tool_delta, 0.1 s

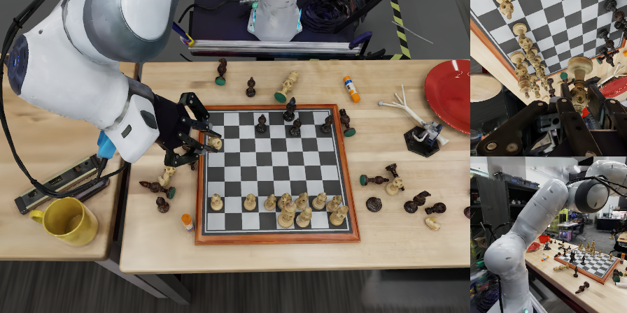R -39 604 332, 65 76 10, 22 -31 93, 21. Camera 844, 1 89 45, 100 -1 0

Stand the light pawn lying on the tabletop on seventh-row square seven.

R484460541508495461479
